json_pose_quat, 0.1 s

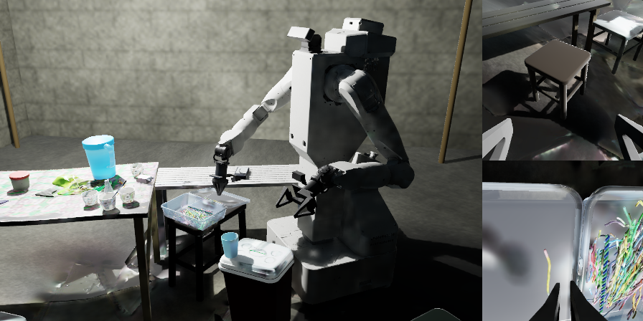R 464 -174 483, 15 15 -98, 78 59 21, 9. L 395 452 678, 88 27 -38, 30 -96 0, 89. Camera 979 1657 1347, -30 -89 -34, -95 32 0
{"right": {"position": [0.464, -0.174, 0.483], "rotation": [0.034, 0.444, 0.890, 0.100], "gripper": 0.009}, "left": {"position": [0.395, 0.452, 0.678], "rotation": [0.082, -0.822, -0.126, -0.550], "gripper": 0.089}}

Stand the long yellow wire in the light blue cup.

{"right": {"position": [0.459, -0.178, 0.468], "rotation": [0.040, 0.439, 0.893, 0.094], "gripper": 0.010}, "left": {"position": [0.395, 0.451, 0.678]}}
